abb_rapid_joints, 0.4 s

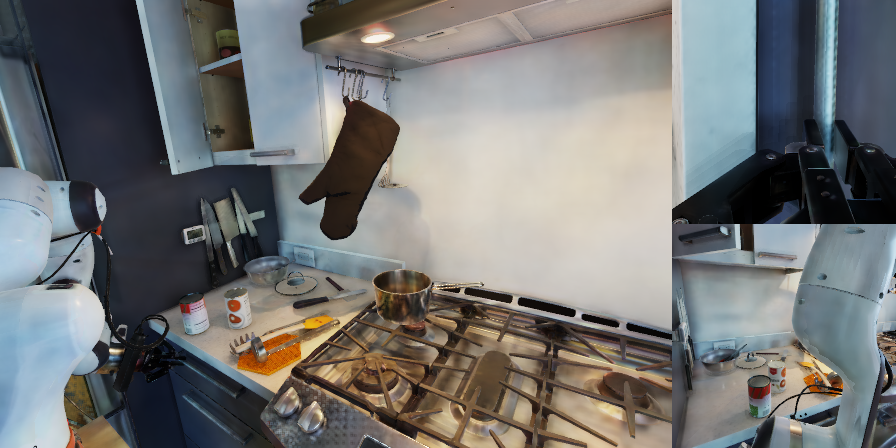R joints 63 54 3 -110 -90 118 63, 382 420 -76, 83 -25 -50, -52 0 -85, 13. Camera 0 -563 563, 76 61 -25, 61 -79 -8
MoveAbsJ [63.3,53.6,3.3,-109.9,-89.9,117.9,62.6], vmax, fine, tool0;
g_MoveTo 13.3;

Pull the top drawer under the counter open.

MoveAbsJ [57.6,47.8,8.5,-115.0,-82.6,127.4,52.3], vmax, fine, tool0;
g_MoveTo 0.4;
